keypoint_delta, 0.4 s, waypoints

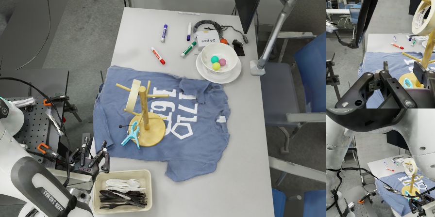R -215 774 253, 19 19 96, 98 -3 -18, 49. Camera 997, 1 90 44, 100 -1 0

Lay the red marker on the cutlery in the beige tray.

R458484582492554480484542492
